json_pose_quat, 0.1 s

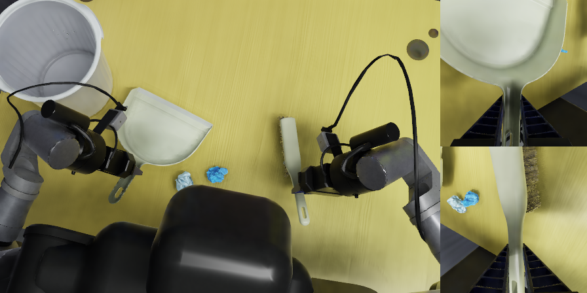R 245 -173 101, -11 48 -87, 13 -86 -49, 22. L 219 203 103, 5 -47 -88, -13 -88 46, 26. Camera 80 -23 1300, 19 4 -98, 19 -98 0
{"right": {"position": [0.245, -0.173, 0.101], "rotation": [0.250, -0.964, -0.077, 0.038], "gripper": 0.022}, "left": {"position": [0.219, 0.203, 0.103], "rotation": [0.239, 0.969, -0.056, 0.040], "gripper": 0.026}}

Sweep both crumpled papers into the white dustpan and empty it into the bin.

{"right": {"rotation": [0.251, -0.964, -0.077, 0.037], "gripper": 0.000}, "left": {"position": [0.169, 0.237, 0.117], "rotation": [0.237, 0.962, -0.135, 0.029], "gripper": 0.000}}
